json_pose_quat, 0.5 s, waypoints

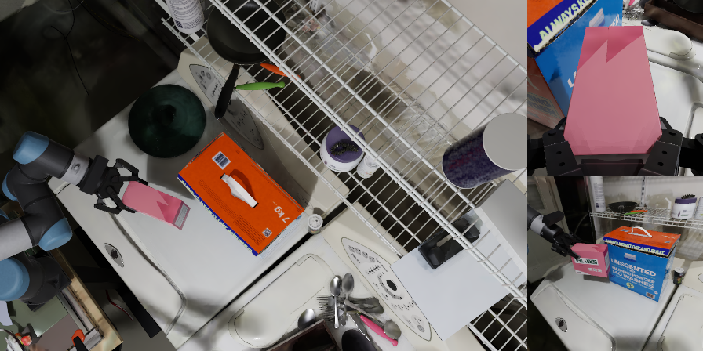R 421 -87 238, 38 -69 -62, -88 -47 -1, 58. Camera 523 -465 1448, 15 17 -97, 77 -64 0
{"arm": {"position": [0.421, -0.087, 0.238], "rotation": [0.220, 0.770, -0.465, 0.377], "gripper": 0.058}}

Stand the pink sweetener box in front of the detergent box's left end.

{"arm": {"position": [0.425, -0.086, 0.115], "rotation": [0.222, 0.772, -0.464, 0.374], "gripper": 0.018}}
